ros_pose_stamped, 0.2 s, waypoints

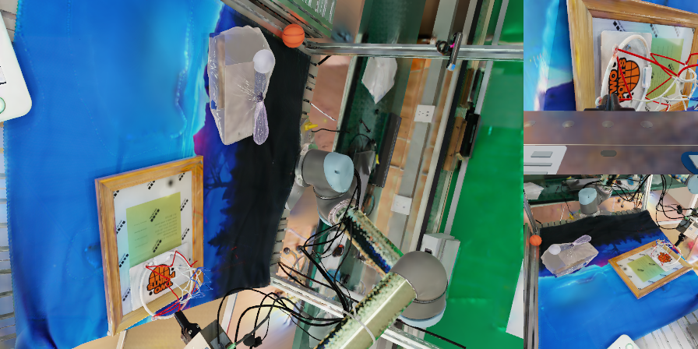R 505 360 79, 14 -57 -81, 20 -79 58, 0. Camera 1091 -68 661, -80 10 -59, -59 -18 78
pose: {position: {x: 0.5045, y: 0.3603, z: 0.0787}, orientation: {x: 0.944, y: 0.118, z: 0.037, w: 0.305}}
gripper: {position: 0.0000}

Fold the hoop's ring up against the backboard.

pose: {position: {x: 0.5041, y: 0.3628, z: 0.0687}, orientation: {x: 0.942, y: 0.117, z: 0.039, w: 0.312}}
